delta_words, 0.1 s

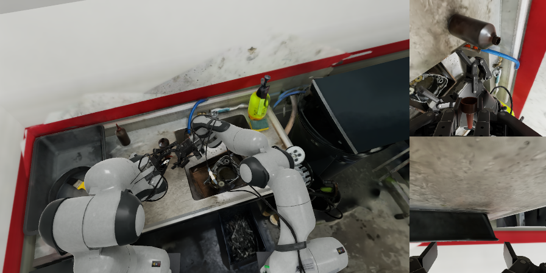R -211 1144 606, -80 37 -48, 51 -1 -86, 90. L -199 1053 593, 42 57 71, -10 -74 66, 25. Camera 1256, -1 83 56, 100 1 0

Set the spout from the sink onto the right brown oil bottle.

R right 0 tipaway 0 L left 10 down 5 away 26 ccw 8 tipright 12 close 24
